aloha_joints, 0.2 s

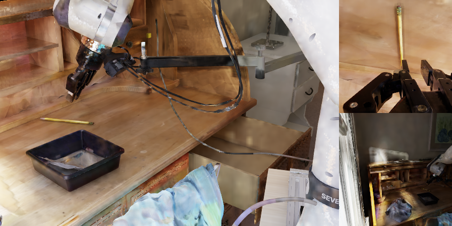R joints -8 43 -24 -93 61 147 -69, 692 -338 271, 47 4 -88, 1 100 5, 26. Camera 108 661 715, 26 -88 -40, -96 -28 0
[-0.142, 0.758, -0.413, -1.621, 1.063, 2.560, -1.205, 0.30]

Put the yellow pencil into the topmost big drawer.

[-0.147, 0.817, -0.396, -1.597, 1.083, 2.621, -1.254, 0.30]
